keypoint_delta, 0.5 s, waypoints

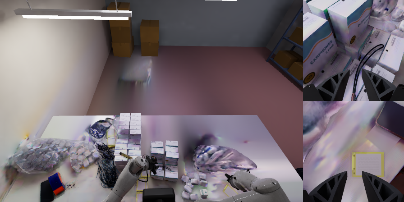R 632 1199 322, 20 96 18, 67 0 -74, 25. L 79 1182 455, 60 74 30, 45 0 -89, 30. Camera 1320, 2 71 71, 100 -3 0

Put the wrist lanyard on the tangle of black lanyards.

R500500500503500497497500503 L494504501499500504502500496
